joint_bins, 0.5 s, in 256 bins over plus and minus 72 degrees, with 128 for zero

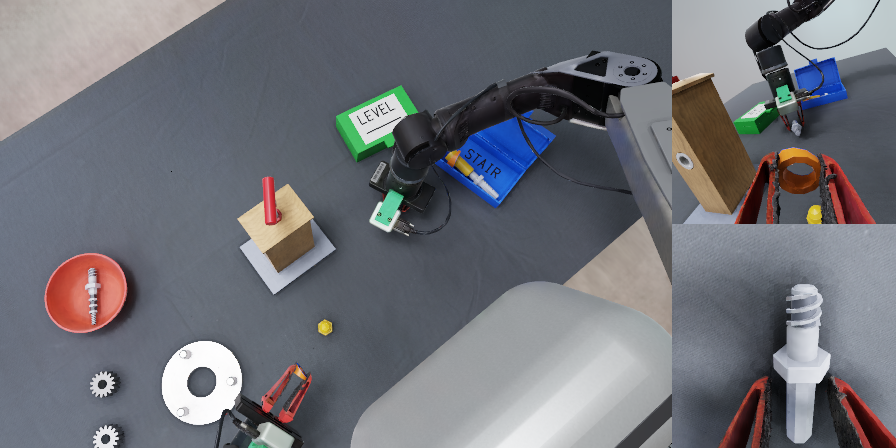R joints 16 139 -70 -21 -75 -42, 385 -219 15, -4 11 -99, 92 38 0, 27. L joints 16 117 -53 50 -24 25, 250 110 149, 28 -96 4, -90 -28 -33, 24. Camera 222 61 919, 21 -17 -96, -63 -77 0

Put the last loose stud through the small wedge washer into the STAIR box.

128 128 128 128 128 129 0 128 128 128 128 128 128 28
